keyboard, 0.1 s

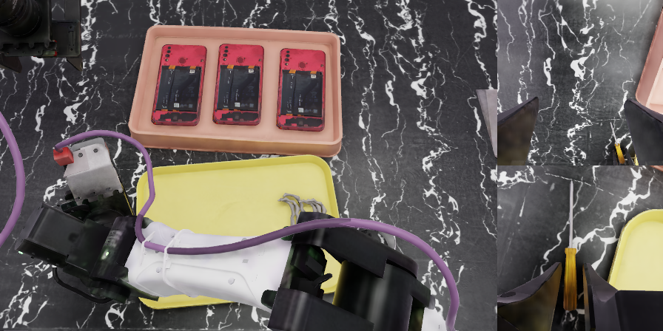R -203 691 254, -26 63 74, 94 -1 34, 22. L -300 582 458, -3 92 40, 100 0 5, 90. Camera 710, 0 90 44, 100 0 0

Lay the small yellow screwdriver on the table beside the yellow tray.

R> d1 r12 s1
